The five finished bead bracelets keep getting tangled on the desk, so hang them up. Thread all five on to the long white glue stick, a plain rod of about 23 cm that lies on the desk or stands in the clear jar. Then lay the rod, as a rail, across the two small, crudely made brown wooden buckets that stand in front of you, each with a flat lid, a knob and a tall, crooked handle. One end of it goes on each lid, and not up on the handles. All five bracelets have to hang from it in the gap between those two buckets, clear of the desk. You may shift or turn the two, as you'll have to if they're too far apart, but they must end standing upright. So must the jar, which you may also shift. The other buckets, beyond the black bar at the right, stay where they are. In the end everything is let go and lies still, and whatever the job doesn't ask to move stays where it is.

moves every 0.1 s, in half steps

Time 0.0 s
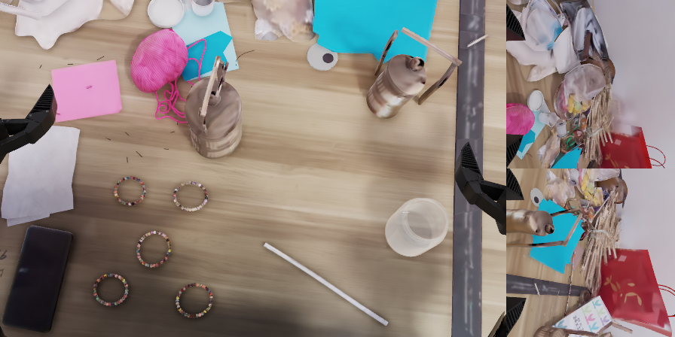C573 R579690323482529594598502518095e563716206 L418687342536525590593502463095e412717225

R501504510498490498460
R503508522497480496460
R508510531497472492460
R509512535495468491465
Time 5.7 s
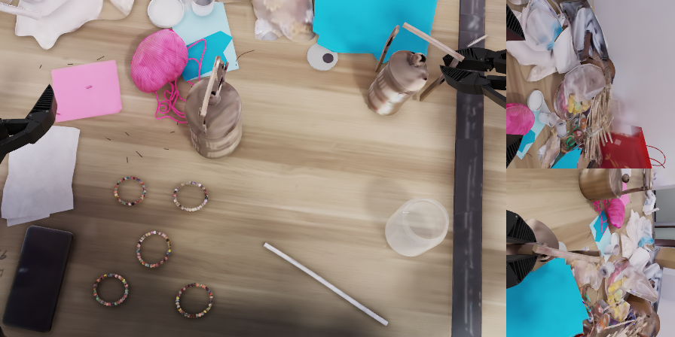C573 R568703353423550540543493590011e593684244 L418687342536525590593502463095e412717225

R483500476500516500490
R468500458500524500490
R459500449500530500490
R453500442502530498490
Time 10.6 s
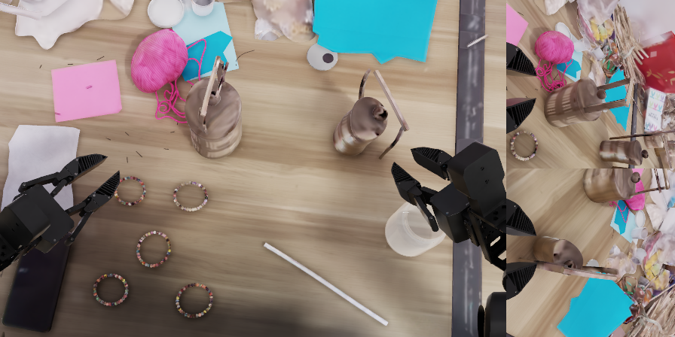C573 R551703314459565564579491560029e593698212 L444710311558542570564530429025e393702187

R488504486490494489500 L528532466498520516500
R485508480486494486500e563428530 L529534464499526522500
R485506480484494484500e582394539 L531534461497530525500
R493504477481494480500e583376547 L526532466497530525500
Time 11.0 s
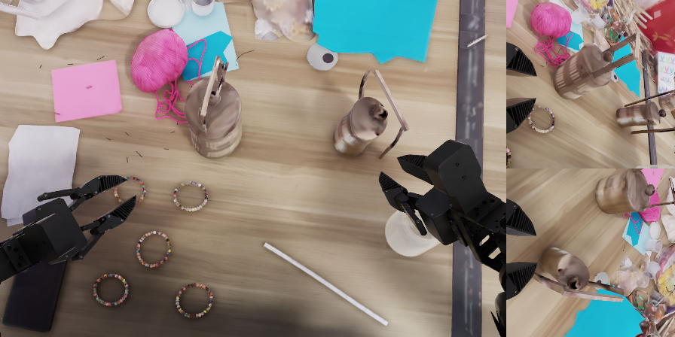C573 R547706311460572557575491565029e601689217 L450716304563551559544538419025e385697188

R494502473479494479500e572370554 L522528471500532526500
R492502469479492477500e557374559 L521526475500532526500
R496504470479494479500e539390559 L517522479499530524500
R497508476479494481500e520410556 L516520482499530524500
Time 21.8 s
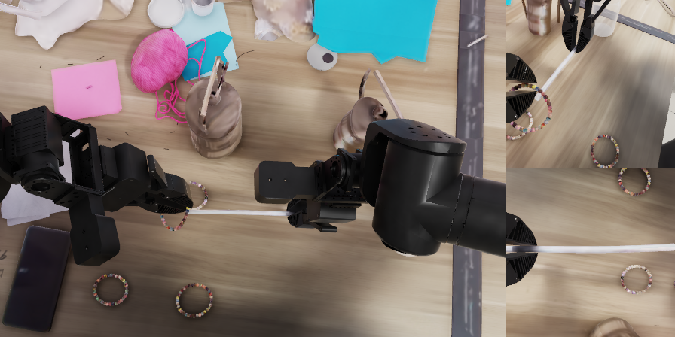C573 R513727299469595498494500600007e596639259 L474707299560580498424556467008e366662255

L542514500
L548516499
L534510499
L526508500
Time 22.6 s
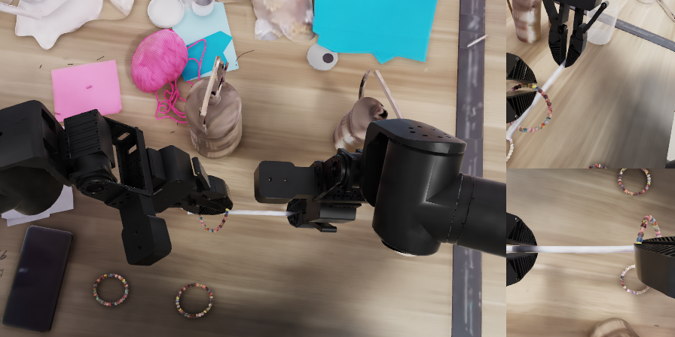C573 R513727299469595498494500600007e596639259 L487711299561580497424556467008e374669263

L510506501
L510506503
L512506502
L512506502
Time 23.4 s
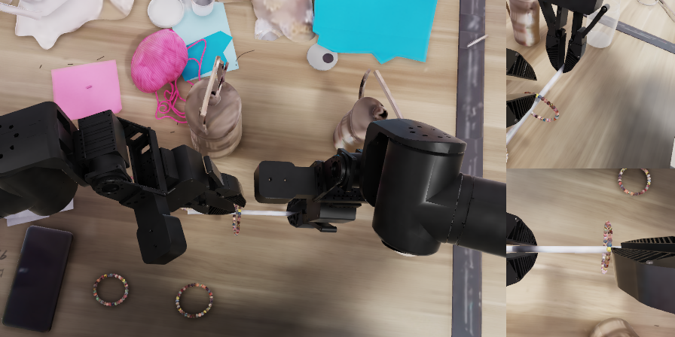C573 R513727299469595498494500600007e596639259 L491712300561579498425556466016e376671265

hold
hold
hold
hold
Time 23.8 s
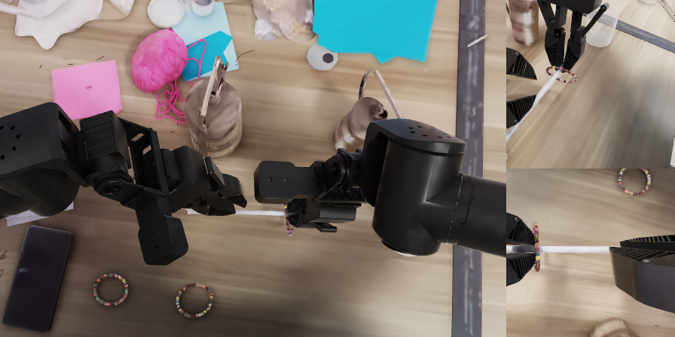C573 R513727299469595498494500600007e596639259 L491712300560580498424556466017e377670266

L485494508503502504508
L474488518503504508508
L462498532505508520506
L461510536506512527500
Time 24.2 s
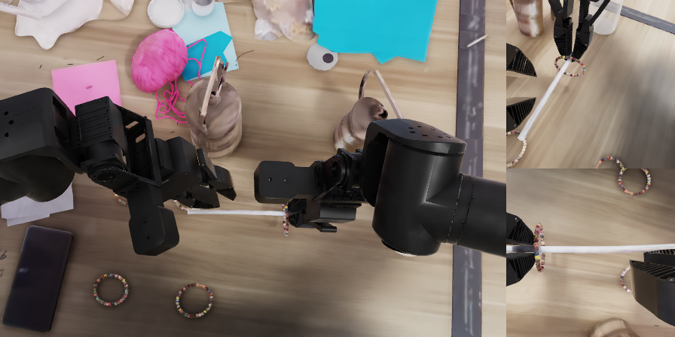C573 R513727299469595498494500600007e596639259 L485712303551586497417548472023e378669268

L470528529506514529500
L475540522506514529500
L480552515506516529500
L482556513506514529500
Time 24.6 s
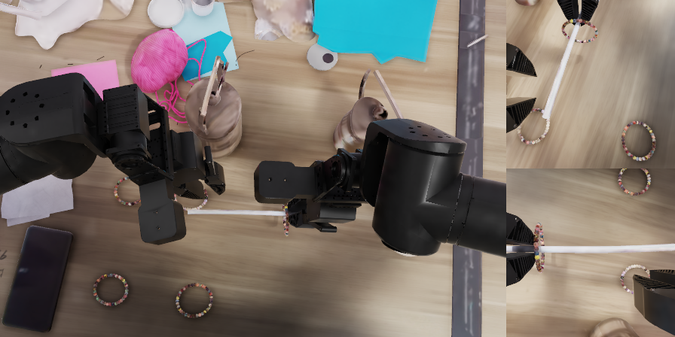C573 R513727299469595498494500600007e596639259 L480721307531595497406530483024e385669274

L483560508506514531500
L483558508506514529500
L491534505503510518500
L493530505502506514500
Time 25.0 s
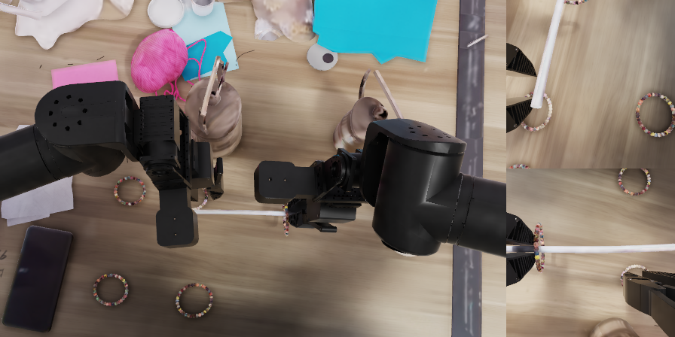C573 R513727299469595498494500600007e596639259 L477730309514599498401514492024e391670278

L491534507502506514500
L492536501502508514500
L492528503502506512500
L496518503501504508500
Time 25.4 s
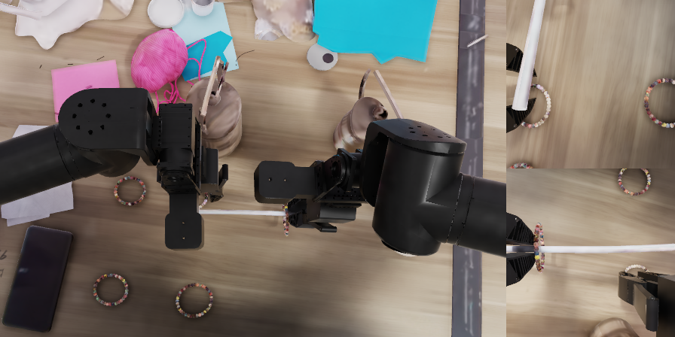C573 R513727299469595498494500600007e596639259 L476737309505600499400505497024e395671280

L496516503501502506500e507488509
L496516503e505486509
L496514503501500504500
L496514503501502504500
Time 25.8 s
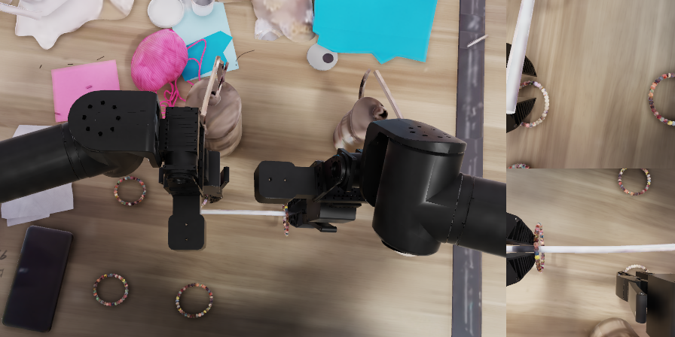C573 R513727299469595498494500600007e596639259 L476739309502600500400502498024e396670281

L498516500501502504500
L498514502
L500508500
Le501492504
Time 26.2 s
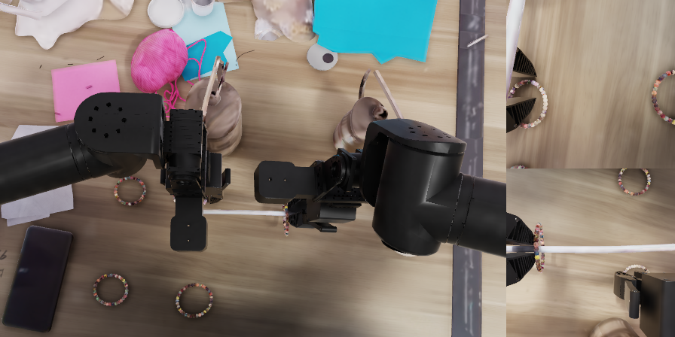C573 R513727299469595498494500600007e596639259 L475741310501600500400501499024e397671281

Le501492504
hold
hold
hold
L497498505504504497500
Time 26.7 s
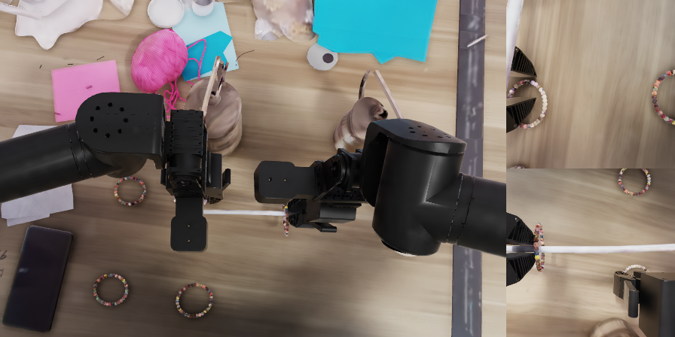C573 R513727299469595498494500600007e596639259 L475742310501600501400501500024e396669281

L493498509505508495500
L491498511506508497500
L492498513508508497500
L492498513507508495500
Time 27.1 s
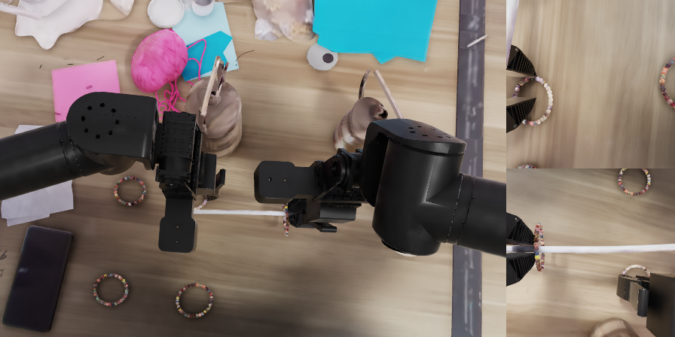C573 R513727299469595498494500600007e596639259 L474741311504600505400504506024e394669280

L491496509505506495500
L495496507
L499498504
hold
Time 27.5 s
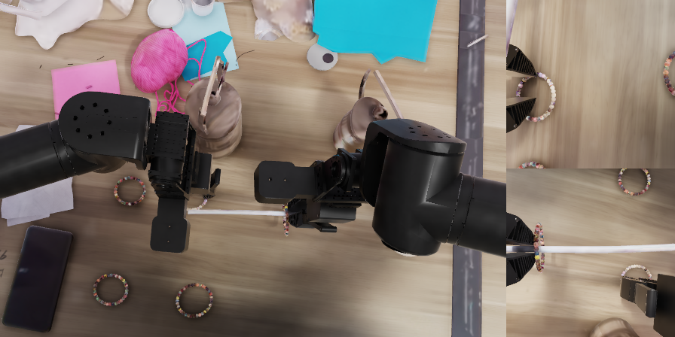C573 R513727299469595498494500600007e596639259 L473741312506600506400505508024e393668280

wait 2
L504500497
L507502491
L508504487
L506506487
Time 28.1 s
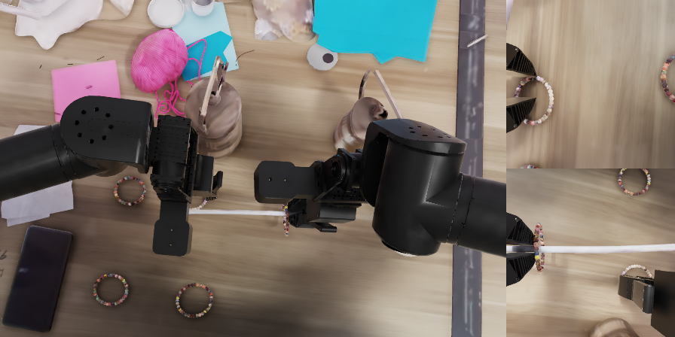C573 R513727299469595498494500600007e596639259 L474741311506600507400506508024e393668280

L503506492
L501508496
L499510496
L499512496
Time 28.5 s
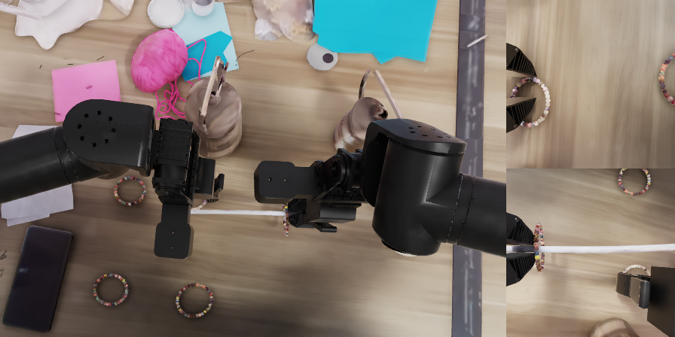C573 R513727299469595498494500600007e596639259 L475742311506600507400506508024e393669280

L500512498
L500510498
L500510498
L500512498
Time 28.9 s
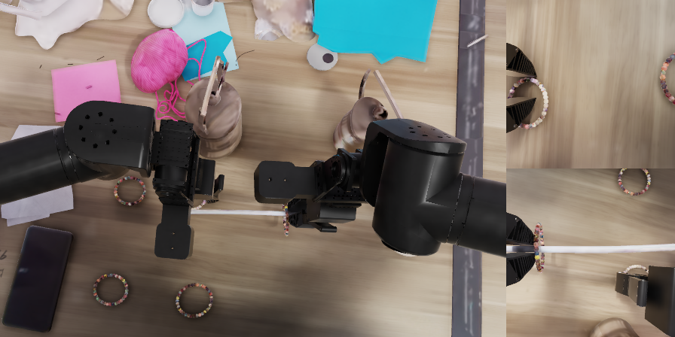C573 R513727299469595498494500600007e596639259 L475743311506600507400506508024e393669280

L500500500
hold
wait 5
L500500500500500500491
L500500500500500500491
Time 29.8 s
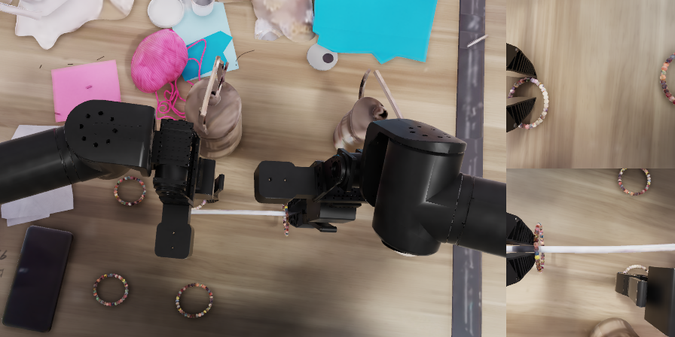C573 R513727299469595498494500600007e596639259 L474743311506600507400505508021e393669280

L500500500500500500488
L502502500500500500492
L502502500500500500484
L500502498500500500487
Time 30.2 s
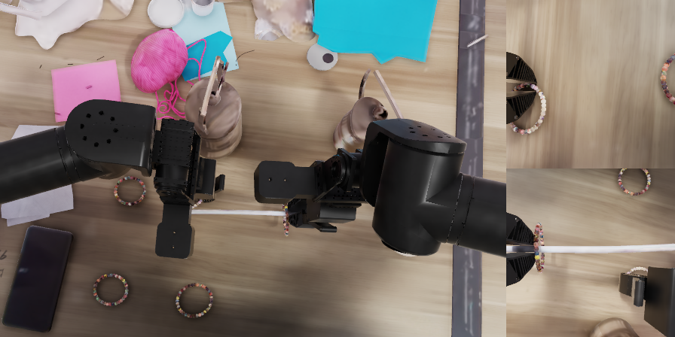C573 R513727299469595498494500600007e596639259 L475743311506600507400505508009e393669280

L500502498500500500492
L500502500500500500492
L500502500500500500492
L491486491
L483470482500500498492
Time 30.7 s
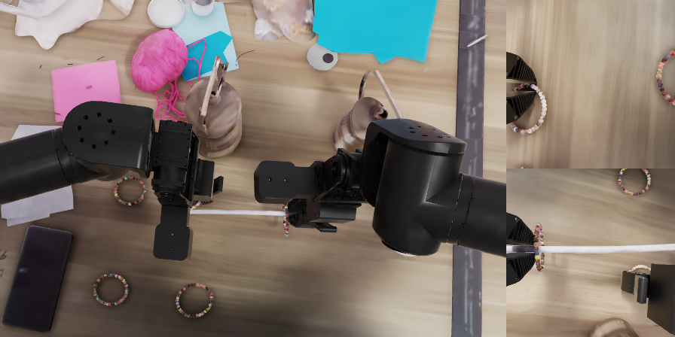C573 R513727299469595498494500600007e596639259 L473742309506600506400506508009e391668279

L472434490498500486492
L466404503499502476492
L463392521500500470492
L467392523499500464492
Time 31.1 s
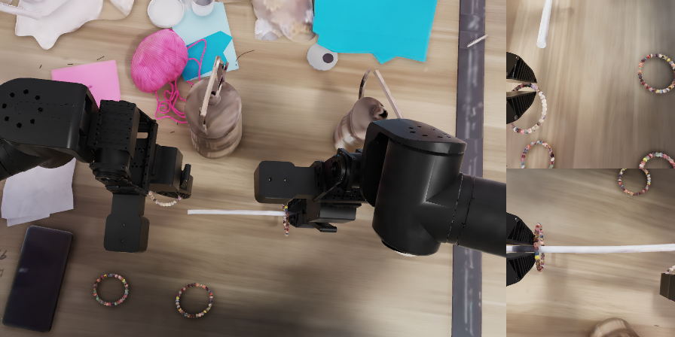C573 R513727299469595498494500600007e596639259 L467724309524597502403524509009e380662272

L480408505497500462492
L494422485497500462492
L511448464498502468492
L515470462499500478492e473504463
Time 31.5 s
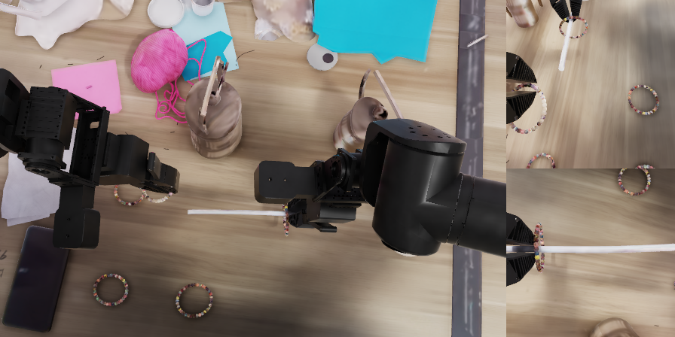C573 R513727299469595498494500600007e596639259 L467711305547588500412547508009e370657264

L517482461497502482492e482508472
L514484470498500486492
L507488479499500490492
L508490483499502492492
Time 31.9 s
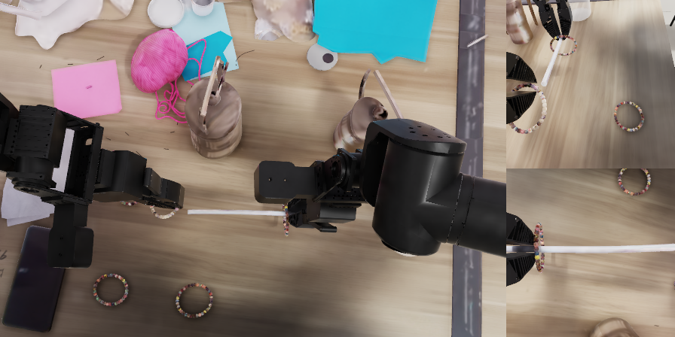C573 R513727299469595498494500600007e596639259 L470709299556583499417555507009e367658259

L508494485499500494492
L508494485
L506494487501500496492
L507494489501502494492
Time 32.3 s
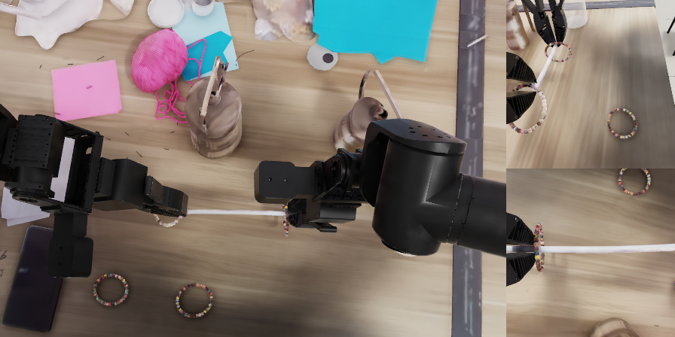C573 R513727299469595498494500600007e596639259 L472708296559581498419559507009e366658258

L507494489499500494492
L505496491
L501496496
hold
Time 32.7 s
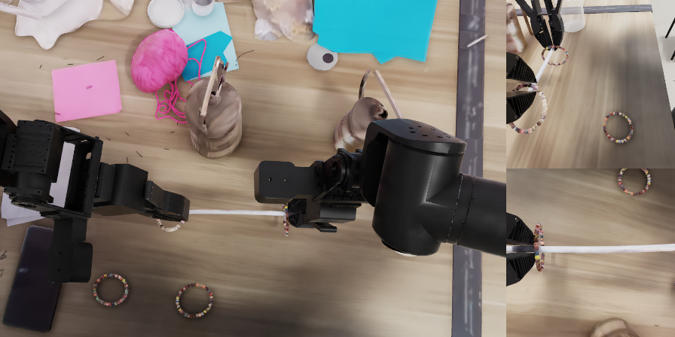C573 R513727299469595498494500600007e596639259 L472707295560580498420560506009e366658257

hold
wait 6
L514502500
L526504498
L544510498
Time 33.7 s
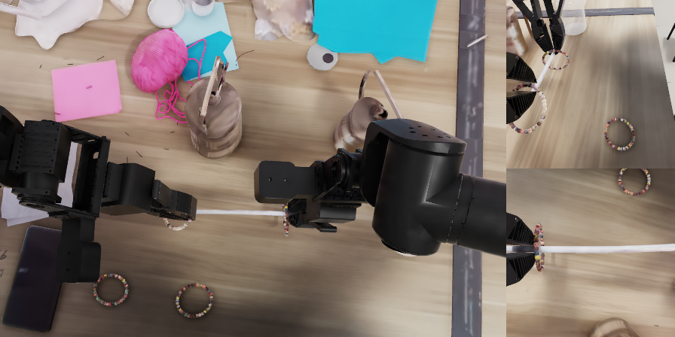C573 R513727299469595498494500600007e596639259 L476707295561580499421560506009e367659258

L550514499
L536512497
L528512498
L529512502
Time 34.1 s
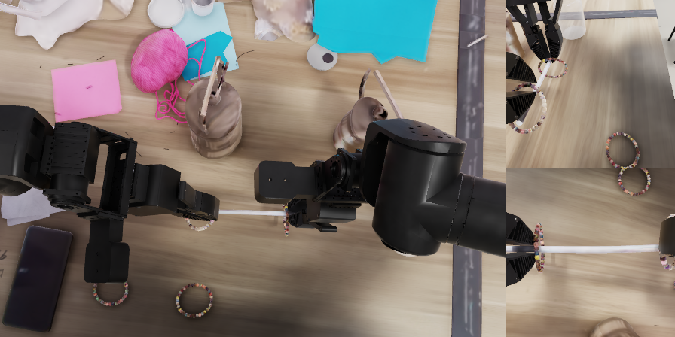C573 R513727299469595498494500600007e596639259 L484709295561580498421561507009e371662263

L530512500
L522512501
L516510500
L512508500
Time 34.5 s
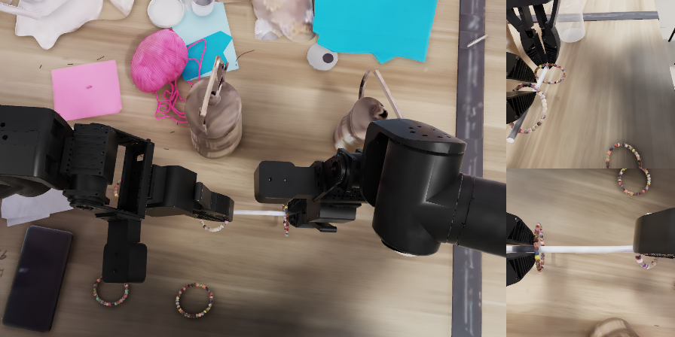C573 R513727299469595498494500600007e596639259 L488710295561579498421561507009e374664266

L512508500
L514508500
L514508502
L510508501
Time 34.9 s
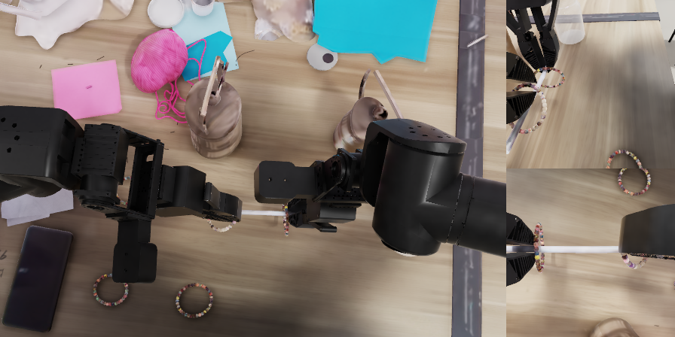C573 R513727299469595498494500600007e596639259 L491711296561579498421561507009e376665268

L504506501500500502514
L502506500500502502509
L502504500500502500507
L500504502
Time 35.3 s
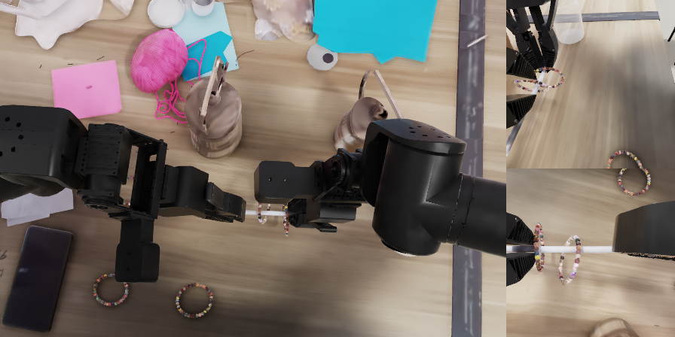C573 R513727299469595498494500600007e596639259 L491711296560580498421560507017e377665268

hold
hold
hold
hold
